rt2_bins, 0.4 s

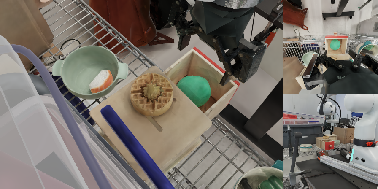R 629 -105 154, 3 0 -100, -1 100 0, 88. Camera 877 25 569, -29 -34 -89, -74 67 -1

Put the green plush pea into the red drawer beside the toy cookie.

0 128 128 135 128 127 128 0
